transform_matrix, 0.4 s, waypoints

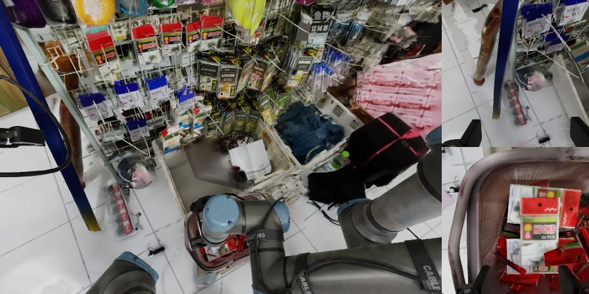R 188 45 437, 1 0 -100, 23 -97 0, 71. L 375 442 795, 46 -3 -89, -1 -100 3, 88. Camera 53 112 1229, 52 -17 -84, -17 -98 9
right matrix: 0.974 0.227 0.014 0.188 0.227 -0.974 -0.001 0.045 0.013 0.004 -1.000 0.437; gripper: 0.071
left matrix: 0.887 -0.012 0.462 0.375 0.001 -1.000 -0.028 0.442 0.463 0.026 -0.886 0.795; gripper: 0.088

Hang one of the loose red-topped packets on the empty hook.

right matrix: 0.973 0.227 0.037 0.219 0.227 -0.974 0.005 0.023 0.037 0.004 -0.999 0.354; gripper: 0.072
